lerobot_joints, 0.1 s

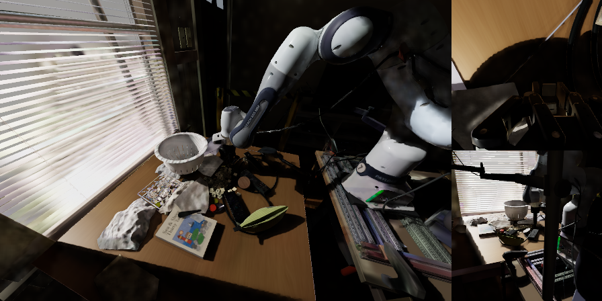R joints -9 46 0 -111 -2 158 -72, 593 -94 12, 0 0 -100, -91 42 0, 31. Camera 459 493 601, 20 -75 -63, -97 -26 1
{"j1.pos": -9.5, "j2.pos": 46.0, "j3.pos": 0.3, "j4.pos": -110.5, "j5.pos": -1.7, "j6.pos": 157.6, "j7.pos": -72.2, "grip.pos": 35}

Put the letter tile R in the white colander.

{"j1.pos": -9.5, "j2.pos": 45.9, "j3.pos": 0.3, "j4.pos": -110.5, "j5.pos": -1.7, "j6.pos": 157.6, "j7.pos": -72.2, "grip.pos": 0}
